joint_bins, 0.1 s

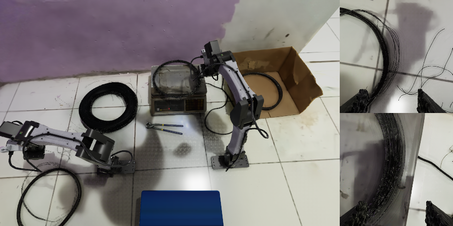R joints 15 110 113 -66 3 5, 448 -195 224, 45 7 -89, 16 -99 0, 55. L joints 75 75 72 -60 -13 -20, 40 616 208, -11 48 -87, 99 15 -4, 47. Camera -193 32 992, 46 -2 -89, -5 -100 0

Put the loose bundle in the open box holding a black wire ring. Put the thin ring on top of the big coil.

128 129 129 128 127 128 146 129 129 129 128 128 128 128
